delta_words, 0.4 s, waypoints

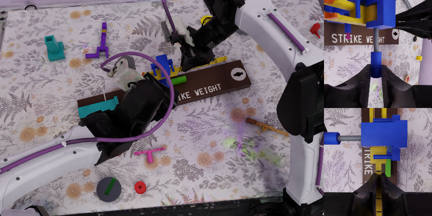R 51 668 431, -69 69 -20, -27 0 96, 8. L 14 657 341, 32 50 81, 67 -72 18, 15. Camera 813, -1 91 42, 100 1 0

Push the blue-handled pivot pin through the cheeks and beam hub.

R right 0 tipaway 0 close 8 L left 1 up 1 away 4 close 15
